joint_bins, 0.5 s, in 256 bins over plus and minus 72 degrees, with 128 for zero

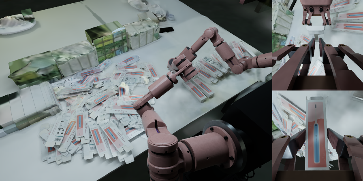R joints -42 98 102 -73 18 99 86, 531 -80 130, 22 43 -87, -90 -26 -36, 50. L joints -142 -104 145 -96 -15 94 -6, 472 -17 216, 47 -41 -78, -88 -28 -38, 11. Camera -84 573 962, 55 -33 -77, -51 -86 0

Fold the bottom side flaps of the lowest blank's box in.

128 128 128 128 128 128 128 115 122 123 124 127 125 140 128 29
